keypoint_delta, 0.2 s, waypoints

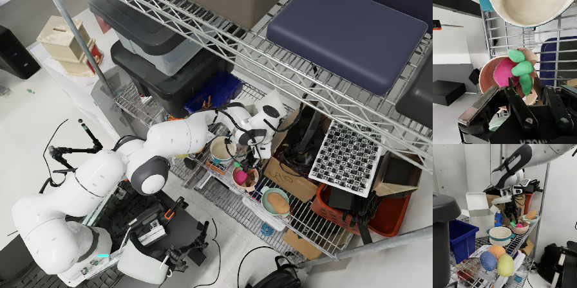R 118 1180 473, -18 95 -25, 65 31 69, 40. Camera 1251, -2 89 45, 100 2 0

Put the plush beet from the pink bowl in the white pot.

R498499498502502503496499497
